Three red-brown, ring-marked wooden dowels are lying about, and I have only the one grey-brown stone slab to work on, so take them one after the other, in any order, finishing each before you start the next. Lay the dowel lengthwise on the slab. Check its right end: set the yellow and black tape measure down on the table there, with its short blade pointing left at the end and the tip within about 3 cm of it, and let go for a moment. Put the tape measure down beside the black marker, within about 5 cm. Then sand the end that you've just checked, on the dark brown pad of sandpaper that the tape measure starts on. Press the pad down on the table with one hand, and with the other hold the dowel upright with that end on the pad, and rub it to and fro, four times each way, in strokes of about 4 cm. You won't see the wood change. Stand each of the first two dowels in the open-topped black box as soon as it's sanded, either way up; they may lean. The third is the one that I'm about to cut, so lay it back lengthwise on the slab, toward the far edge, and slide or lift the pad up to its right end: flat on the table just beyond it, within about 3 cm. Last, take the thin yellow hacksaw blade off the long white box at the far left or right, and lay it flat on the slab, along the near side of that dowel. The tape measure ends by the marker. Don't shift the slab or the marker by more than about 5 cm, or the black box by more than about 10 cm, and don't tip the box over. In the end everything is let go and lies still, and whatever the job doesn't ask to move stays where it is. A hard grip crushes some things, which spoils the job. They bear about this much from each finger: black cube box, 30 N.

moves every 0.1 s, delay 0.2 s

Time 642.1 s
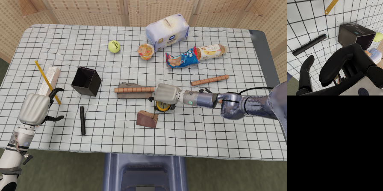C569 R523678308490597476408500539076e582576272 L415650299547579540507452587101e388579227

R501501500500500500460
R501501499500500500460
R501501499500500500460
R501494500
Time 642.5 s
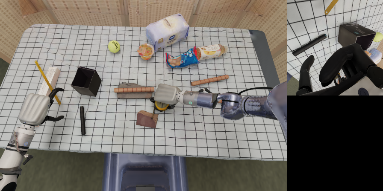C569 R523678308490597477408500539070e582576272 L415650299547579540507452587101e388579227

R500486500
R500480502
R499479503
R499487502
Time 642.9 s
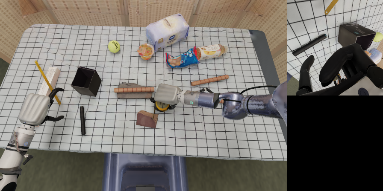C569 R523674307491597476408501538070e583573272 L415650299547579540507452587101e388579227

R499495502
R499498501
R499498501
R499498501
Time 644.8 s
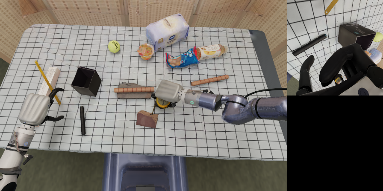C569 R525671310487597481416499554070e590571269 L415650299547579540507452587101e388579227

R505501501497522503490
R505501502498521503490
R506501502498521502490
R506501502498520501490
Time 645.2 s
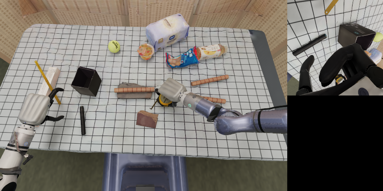C569 R527671312481597485436499576070e593575266 L415650299547579540507452587101e388579227

R504501502498520501490
R505501503499520500490
R504500503500519500490
R504500503500519501490
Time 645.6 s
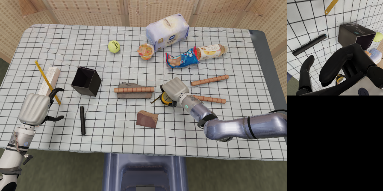C569 R530671314477597490461500592070e589578267 L415650299547579540507452587101e388579227

R503501503500519501490
R502501503500519500490
R502502503500519500490
R503502503500519500490
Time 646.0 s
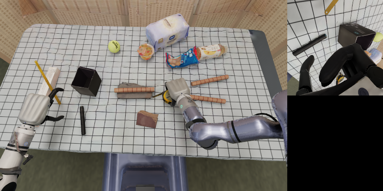C569 R532671315475597496485500599070e583584268 L415650299547579540507452587101e388579227

R503502502499519500490
R502502502500519501490
R502505503500514501490
R502507503500509500490
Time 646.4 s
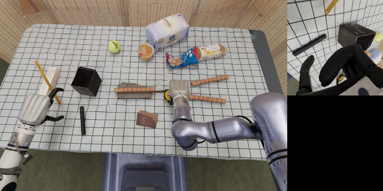C569 R534672317475597505518500598070e574591268 L415650299547579540507452587101e388578227

R502513503500505500490 L512502500498502501500
R501520502 L525504501497504503500
R500514500500499500535 L534504501496505503500
R499504500500499500535 L535504501495505503500
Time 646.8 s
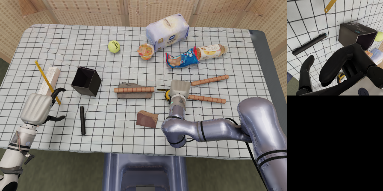C569 R535677318475597507527500596070e569595267 L419650300546580538510453588101e388578228

R499502499500499500524 L534504501495505502500
R499501499500499500506 L535504502495505502500
Re497496503 L536504502495505503500
Re497495504 L537504502496505503500
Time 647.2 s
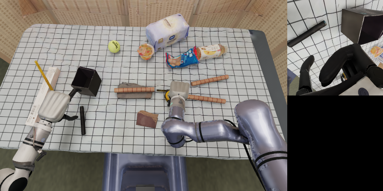C569 R535679318475597507526500596094e568596267 L433653300544585529518460590101e389577233

L537504504496505503500
L538504504495505502500
L538503505495505502500
R500490500 L538503505495505502500
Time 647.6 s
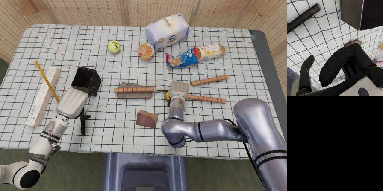C569 R535679318475597507526500597094e568595268 L449655302540590520528468590101e391577240

R500481500 L538503507495505502500
R501476502 L538503507495505503500
R508480499500497500460 L538503508496505502500
R515484496500492500460 L538502509496505501500
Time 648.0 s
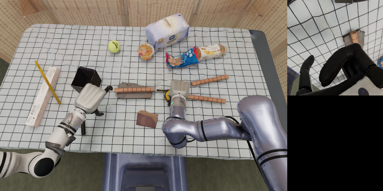C569 R535673318475597506525500597094e571591269 L463657305535593511536476590101e397578249

R521486494500491499478 L537503510496505503500
R523491493500490500495 L537502511496504503500
R525496493500488500500 L537502512496504502500
R527498491500487499500 L536502513496505502500
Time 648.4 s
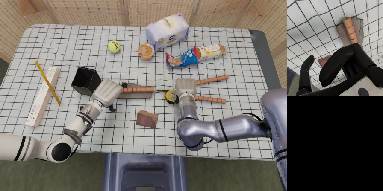C569 R541667316474596503512500599053e582584268 L477658310532595503542482589101e405578260

R525498491500487500500 L536502513496505503500
R526499491500487500500 L536502514496505503500
R526498491500487500500 L536502514496505502500
R525498490500488499500 L533502513497504503500
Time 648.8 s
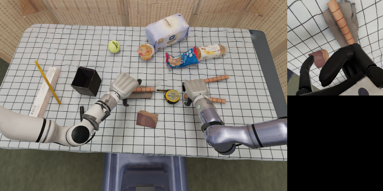C569 R550666313473596498495500600053e594576264 L489659315529596497547489587101e415576268

R522499491500489499500 L530502511497504503500
R519500493500490500500 L526501509497504502500
R517500495500492499500 L520501508498503501500
R512500496500495499500e505491495 L514501505
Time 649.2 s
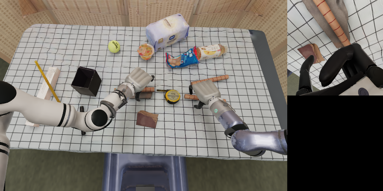C569 R559665309473596494478500598053e604569258 L502660320525596490553495585101e427573275

R509500497500496499500 L511501503499501501500
R509500498500496499500 L510501503498501501500
R508499499500497500500 L510500504
R508500498500497499500 L508500503499501501500
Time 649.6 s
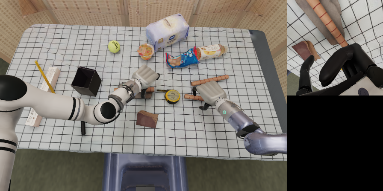C569 R563665307474596492470500596053e607565254 L507660322523597488555498584101e433572277

R507500498 L507501502
R507500498500498500500 L507501502
R507500499500498500500 L507501502499501501500
R507501499500498499500 L506501502
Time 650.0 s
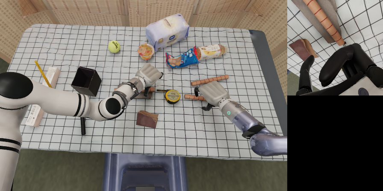C569 R565665307474596491466500594052e609564253 L511660324522597487555499583101e437571278

R503501499 L503500501
R502500500
hold
hold
